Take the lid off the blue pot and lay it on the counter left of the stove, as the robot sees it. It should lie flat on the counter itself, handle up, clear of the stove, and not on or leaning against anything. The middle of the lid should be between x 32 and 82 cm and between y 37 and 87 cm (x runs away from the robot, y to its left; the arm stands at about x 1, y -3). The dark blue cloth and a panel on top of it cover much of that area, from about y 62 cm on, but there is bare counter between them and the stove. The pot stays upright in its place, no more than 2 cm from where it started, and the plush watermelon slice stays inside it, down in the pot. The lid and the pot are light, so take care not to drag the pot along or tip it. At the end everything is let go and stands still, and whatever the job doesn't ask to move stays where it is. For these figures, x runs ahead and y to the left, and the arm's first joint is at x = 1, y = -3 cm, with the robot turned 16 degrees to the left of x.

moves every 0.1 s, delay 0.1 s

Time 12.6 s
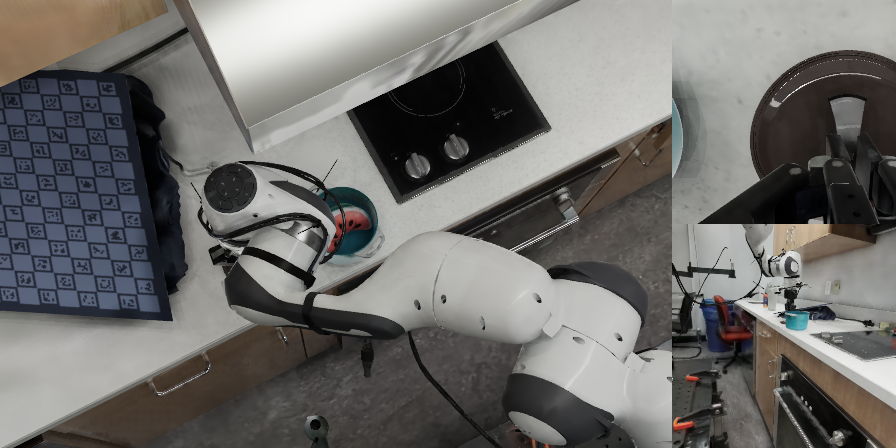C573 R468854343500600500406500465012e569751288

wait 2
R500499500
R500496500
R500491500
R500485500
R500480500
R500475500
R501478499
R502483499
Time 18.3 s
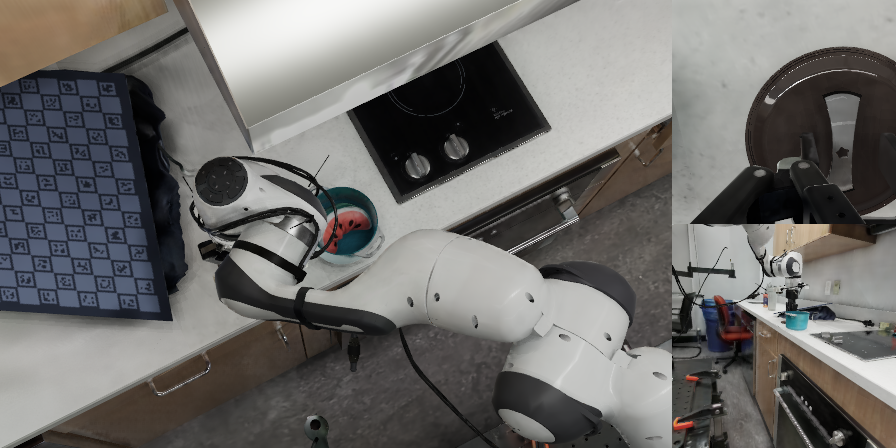C573 R465854344500600499406500465041e567755289

R500492500500500500520
R501481500500500500536
R502472499500500500527
R504460498499500499526
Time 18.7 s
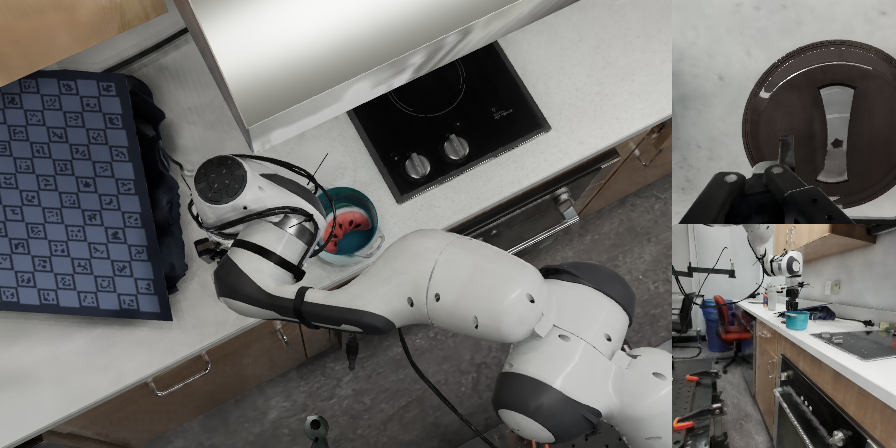C573 R464852345499600500406499465068e567754289

R507450496499500498516
R508448494498500498507
R509450493
R509462492
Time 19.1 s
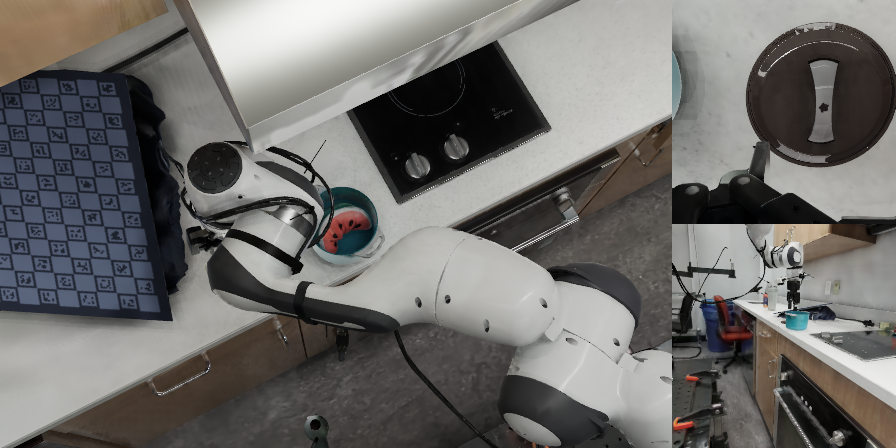C573 R463840346498600502406499465088e568752288

R508472492497500498500
R508484492497499498500
R507492492497499498500
R508495492497499498500
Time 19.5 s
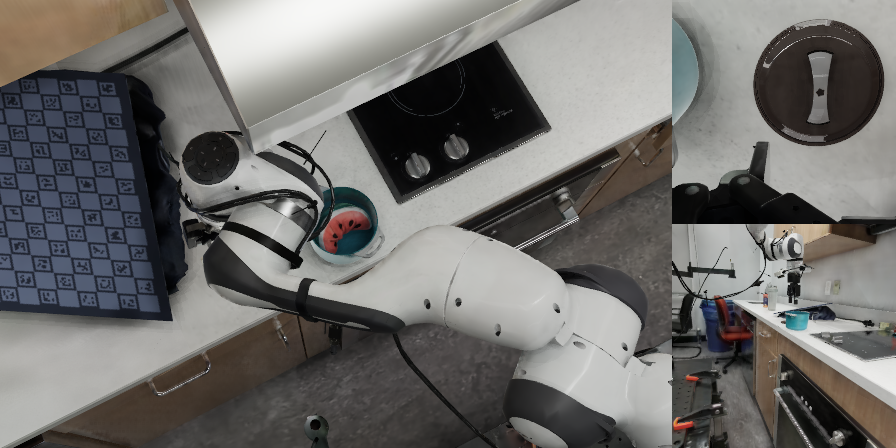C573 R464833346499600502406499465088e569750287

R508496492497499498500
R508496493497499499500
R507496493497499499500
R507495494
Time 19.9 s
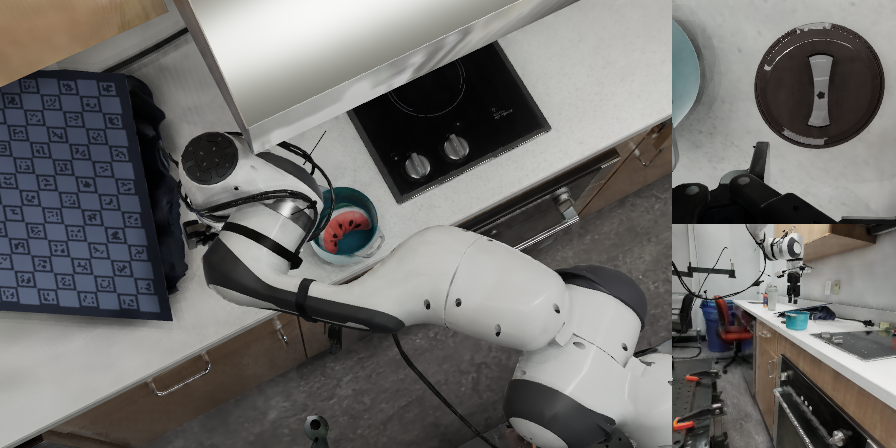C573 R464833346499600501406500465088e569750287

R506495495
R505496497
R504499498
R503501499
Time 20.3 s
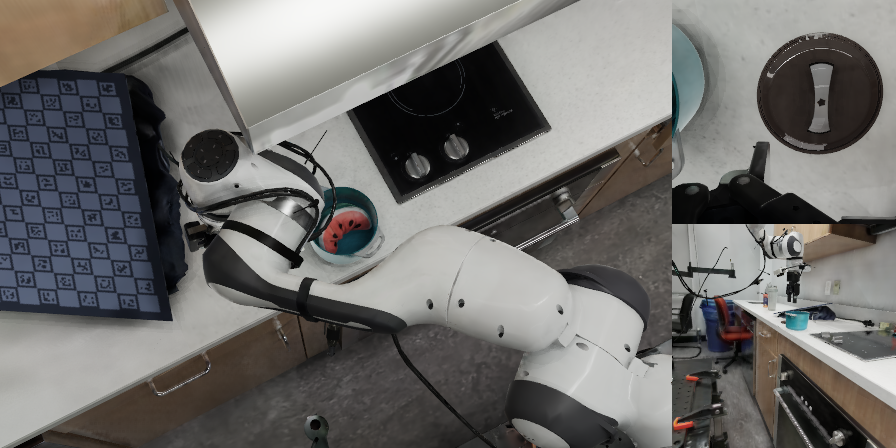C573 R465831344500600500407500464088e569749286

R502502499
hold
hold
R498500500
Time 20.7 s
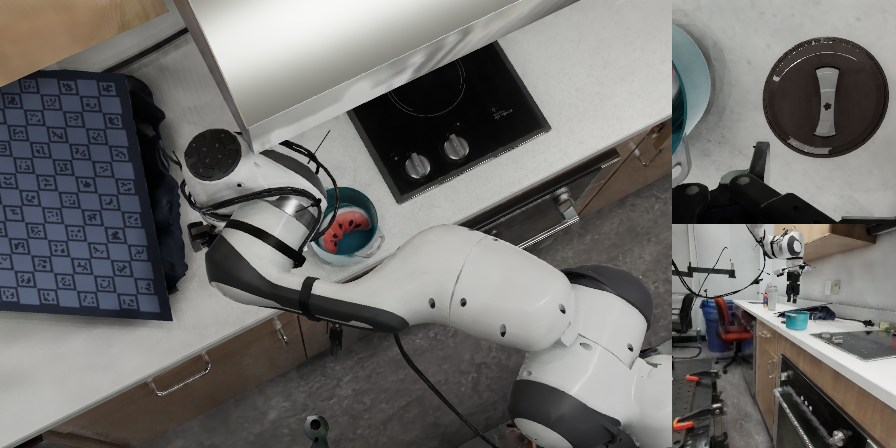C573 R466831344500600499407500464088e570749286

R497500501
R498500501
R498500502
R498500502
R498500502
R498501501
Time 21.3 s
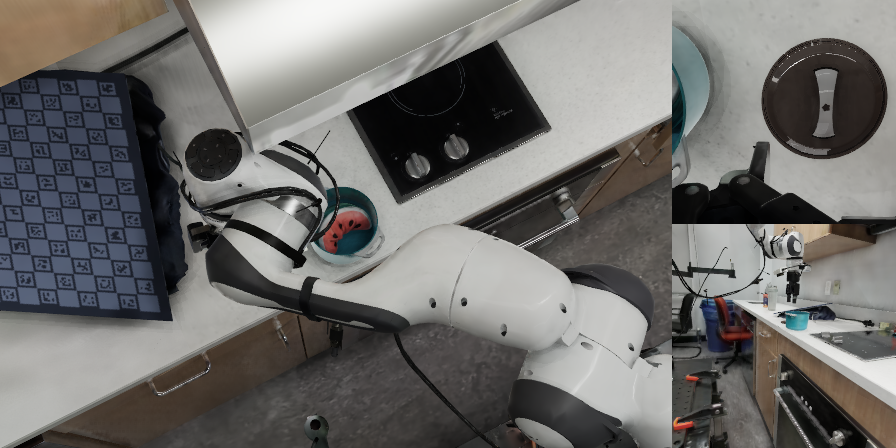C573 R466831344500600499407500464088e570748287

hold
hold
hold
hold
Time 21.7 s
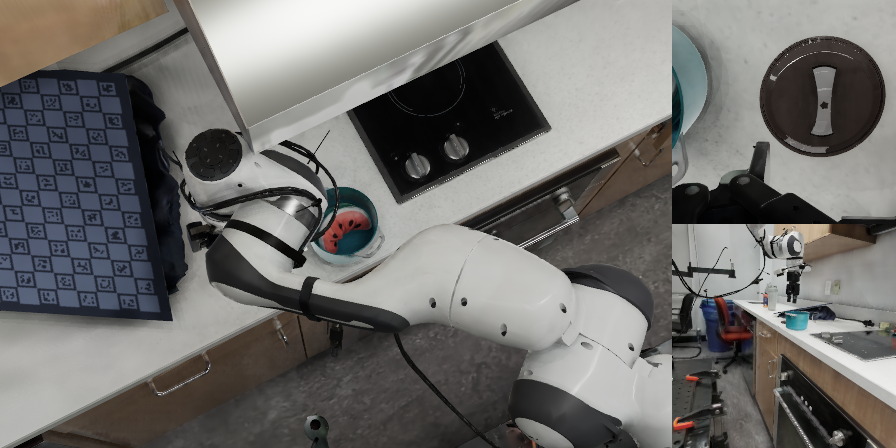C573 R466831344500600499407499464088e570748287

hold
hold
hold
hold
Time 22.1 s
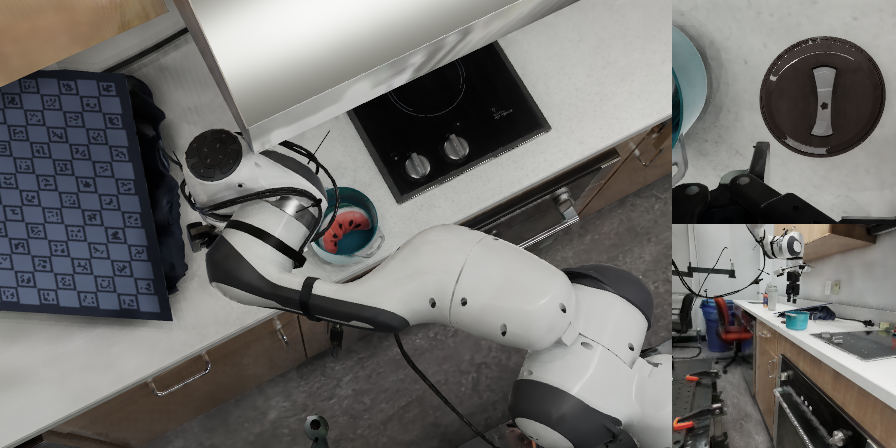C573 R466831344500600499407499464088e570748287

hold
hold
hold
hold
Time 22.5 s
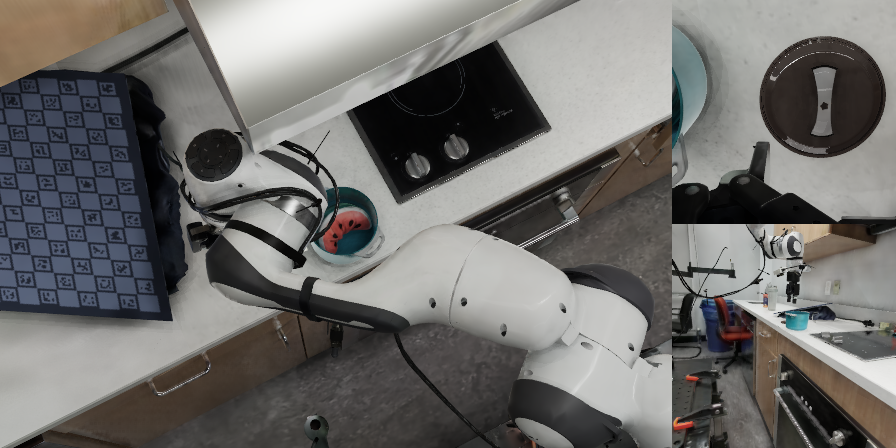C573 R466831344500600499407499464088e570748287

hold
hold
